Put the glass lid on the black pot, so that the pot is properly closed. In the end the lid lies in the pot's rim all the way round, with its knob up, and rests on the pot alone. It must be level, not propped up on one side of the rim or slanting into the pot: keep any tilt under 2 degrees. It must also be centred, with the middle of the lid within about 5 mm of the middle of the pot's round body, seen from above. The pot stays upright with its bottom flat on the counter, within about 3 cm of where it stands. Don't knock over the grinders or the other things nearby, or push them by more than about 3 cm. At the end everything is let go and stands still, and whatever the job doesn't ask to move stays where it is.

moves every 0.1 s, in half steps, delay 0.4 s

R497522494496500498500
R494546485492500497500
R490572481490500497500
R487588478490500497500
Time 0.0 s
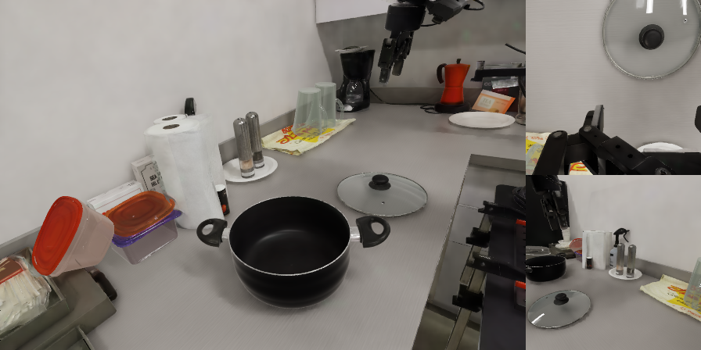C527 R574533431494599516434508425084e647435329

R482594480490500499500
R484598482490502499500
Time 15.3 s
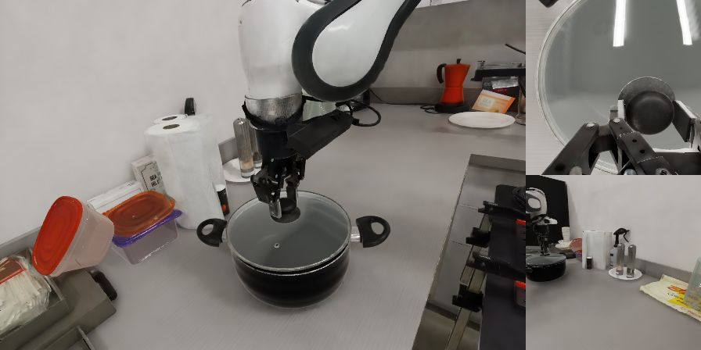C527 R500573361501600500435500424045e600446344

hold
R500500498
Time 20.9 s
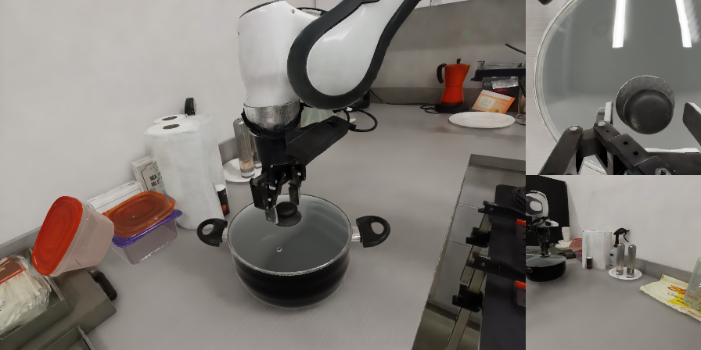C527 R500575361502600499436500423069e598448345

R519390494
R521412493
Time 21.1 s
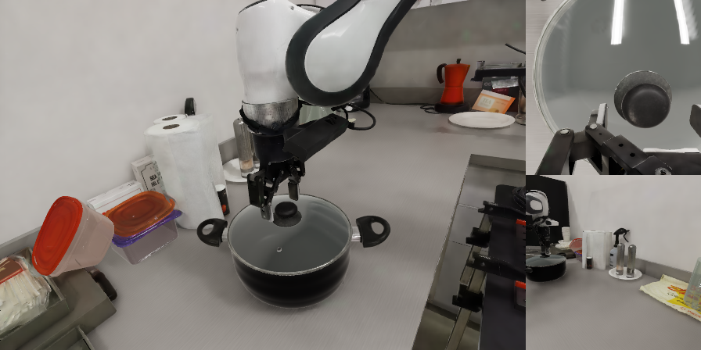C527 R499573361501600499436500424084e599447345

R521432493
R521462493
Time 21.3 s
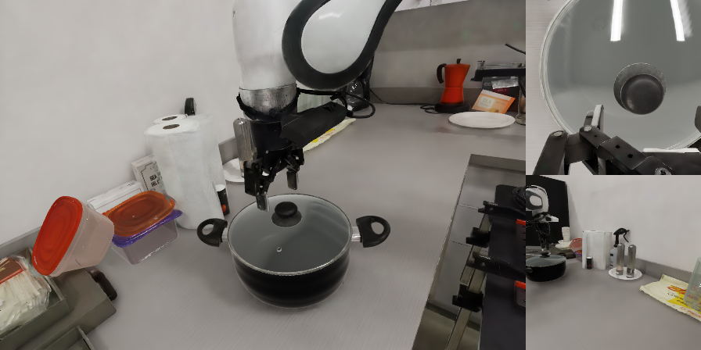C527 R498565362500600499435500424084e602445343

R519480494
R519492494
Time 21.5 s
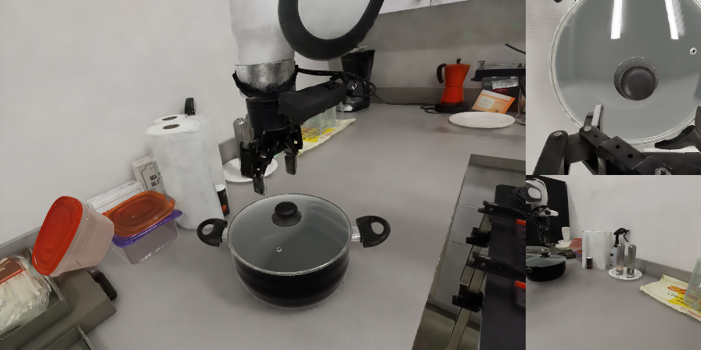C527 R498557362500600499435500424084e605443342

R517496494
R517496494
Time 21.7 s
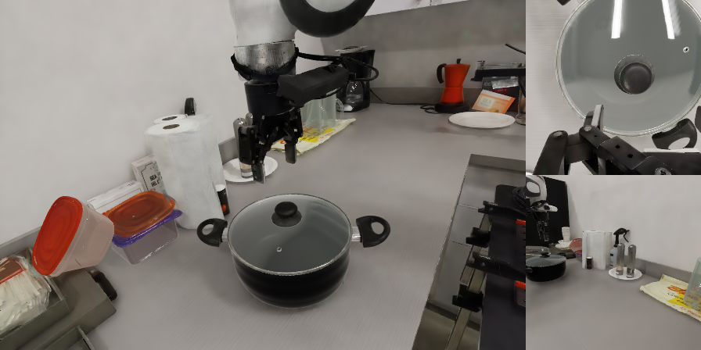C527 R498554362500600500436500424084e607442341

R517494494
R515494496
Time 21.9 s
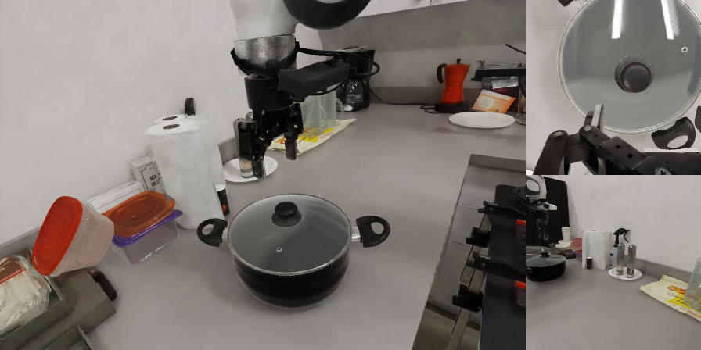C527 R499553362500600500436500424084e608442341

R510494497
R506496499
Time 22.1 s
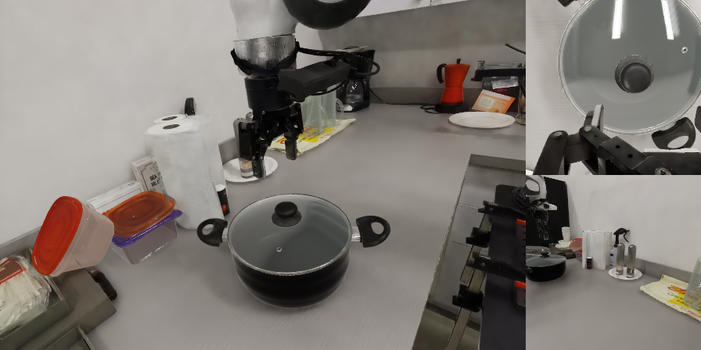C527 R499553361500600500436500424084e608442341

R504498499
hold
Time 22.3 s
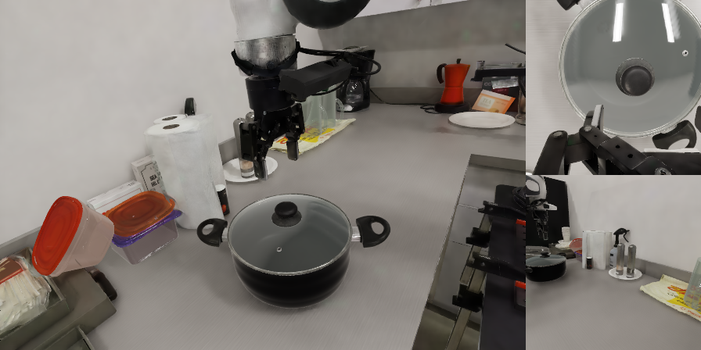C527 R500553361502600499436500423084e608442341

hold
hold
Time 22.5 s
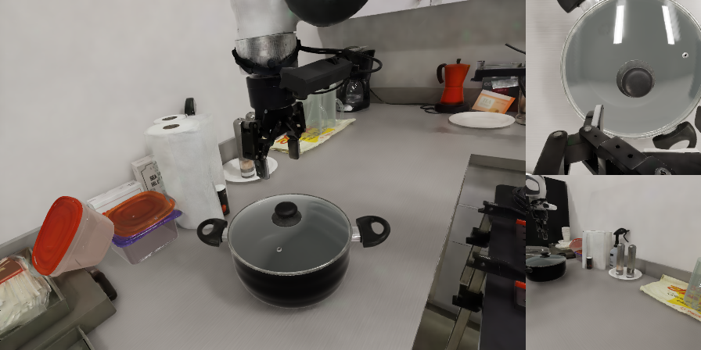C527 R500553361502600499436500423084e608442341

hold
hold
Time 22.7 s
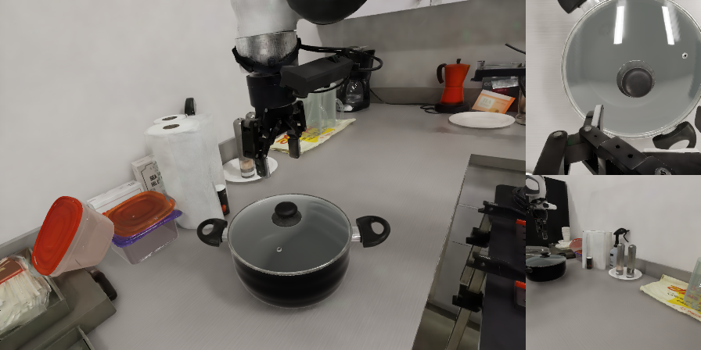C527 R500552361502600499436500423084e608442341

hold
hold
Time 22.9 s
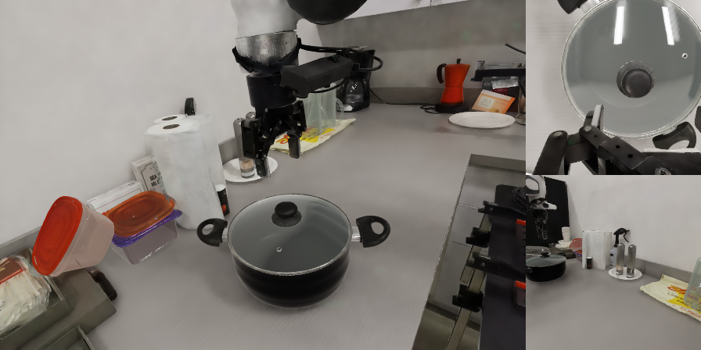C527 R500552361502600499436501423084e608442341

hold
hold
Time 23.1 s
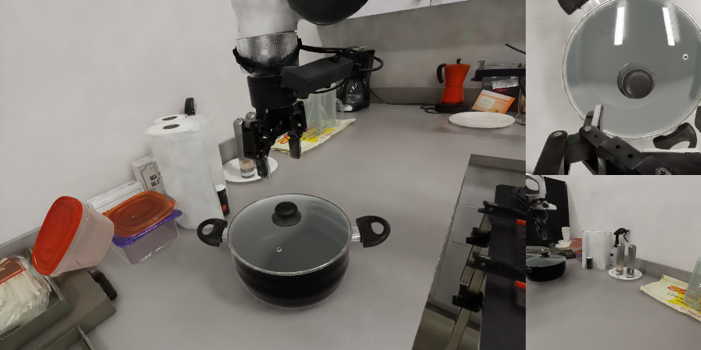C527 R501553361502600499436501423084e608441341

hold
hold
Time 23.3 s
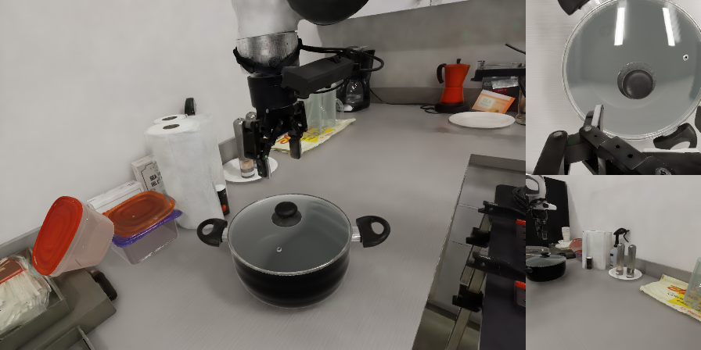C527 R501553361502600499436501423084e609441341

hold
hold
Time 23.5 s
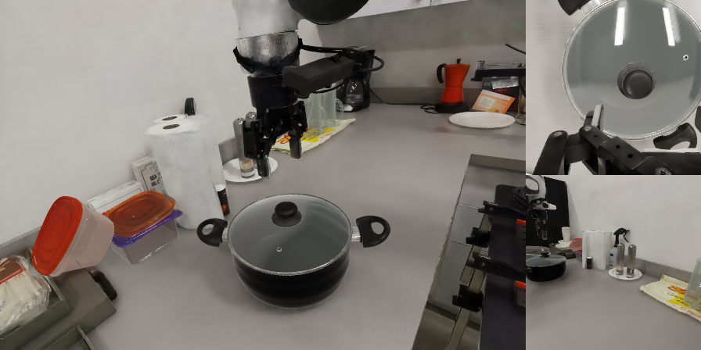C527 R501553361502600499436501423084e609441341

hold
hold
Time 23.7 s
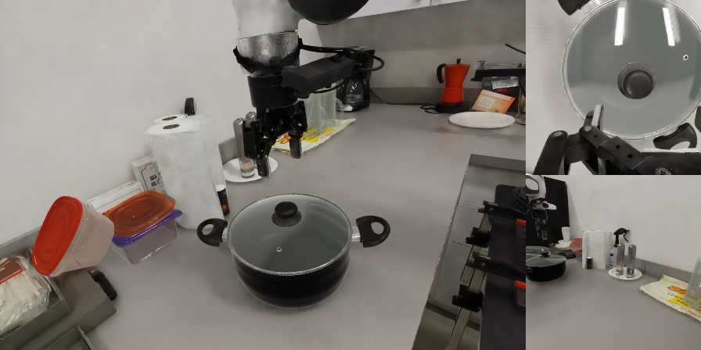C527 R501552361502600499436501423084e609441341

done
